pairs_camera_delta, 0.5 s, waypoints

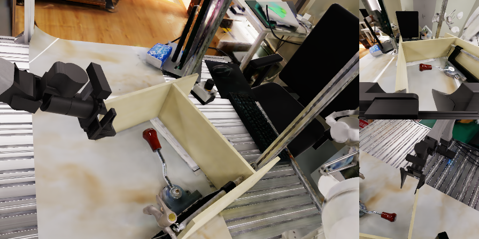R -196 10 817, 64 14 75, 42 76 -50, 72. Camera 765, 34 -65 -68

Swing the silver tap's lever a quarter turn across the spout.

position x=+12 y=+21 z=-26 rotation rx=-2.5 ry=+7.0 rz=+4.9 grip=+1
